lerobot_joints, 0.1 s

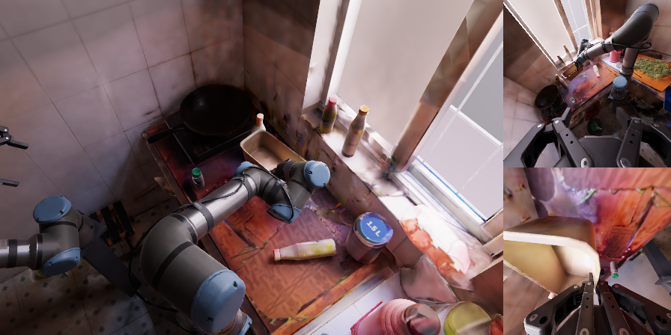R joints -97 -87 -119 -49 128 100, 481 -314 248, 25 57 -78, -96 25 -13, 6. L joints -130 -34 -88 -102 86 25, -9 91 634, 50 -54 -68, -85 -47 -25, 88. Camera -153 -593 1291, 49 28 -82, 49 -87 0
{"right_j1.pos": -97.0, "right_j2.pos": -87.3, "right_j3.pos": -118.5, "right_j4.pos": -49.5, "right_j5.pos": 128.0, "right_j6.pos": 99.8, "right_grip.pos": 7, "left_j1.pos": -130.3, "left_j2.pos": -34.1, "left_j3.pos": -88.0, "left_j4.pos": -102.0, "left_j5.pos": 86.2, "left_j6.pos": 24.6, "left_grip.pos": 100}

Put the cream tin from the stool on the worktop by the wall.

{"right_j1.pos": -101.1, "right_j2.pos": -86.7, "right_j3.pos": -119.8, "right_j4.pos": -48.3, "right_j5.pos": 127.6, "right_j6.pos": 100.1, "right_grip.pos": 0, "left_j1.pos": -130.3, "left_j2.pos": -34.1, "left_j3.pos": -88.0, "left_j4.pos": -102.0, "left_j5.pos": 86.2, "left_j6.pos": 24.6, "left_grip.pos": 100}
